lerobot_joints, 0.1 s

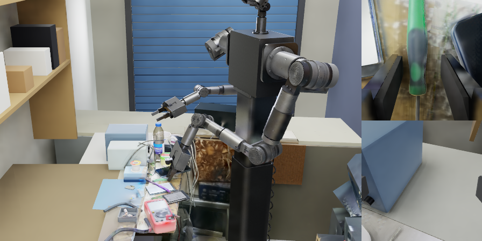R joints 61 -72 -77 -120 27 24 -8, 369 -418 153, 93 1 -37, 2 -100 2, 80. L joints -98 -107 156 -85 20 89 -55, 445 24 16, 42 -7 -90, -17 -99 -1, 27. Camera 990 1676 927, -32 -88 -34, -94 34 0
{"right_j1.pos": 60.6, "right_j2.pos": -72.1, "right_j3.pos": -76.9, "right_j4.pos": -119.5, "right_j5.pos": 27.5, "right_j6.pos": 24.3, "right_j7.pos": -7.5, "right_grip.pos": 100, "left_j1.pos": -98.1, "left_j2.pos": -106.6, "left_j3.pos": 155.8, "left_j4.pos": -84.5, "left_j5.pos": 20.5, "left_j6.pos": 88.9, "left_j7.pos": -55.1, "left_grip.pos": 33}

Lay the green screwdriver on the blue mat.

{"right_j1.pos": 60.8, "right_j2.pos": -72.2, "right_j3.pos": -76.8, "right_j4.pos": -119.7, "right_j5.pos": 27.5, "right_j6.pos": 24.7, "right_j7.pos": -7.5, "right_grip.pos": 100, "left_j1.pos": -97.6, "left_j2.pos": -106.9, "left_j3.pos": 155.3, "left_j4.pos": -84.3, "left_j5.pos": 21.3, "left_j6.pos": 88.7, "left_j7.pos": -54.7, "left_grip.pos": 31}
